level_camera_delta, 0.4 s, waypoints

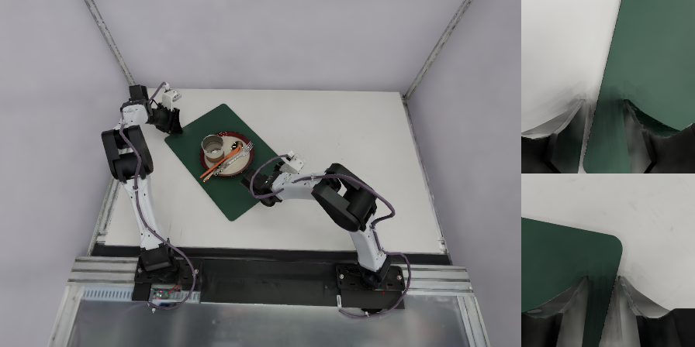R 84 925 498, 44 47 76, 80 17 -57, 29. L -333 929 724, 50 71 49, 80 -16 -58, 31. Camera 950, -1 87 49, 100 1 0

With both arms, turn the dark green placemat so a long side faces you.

R505513493495499497501 L520516469488501495499
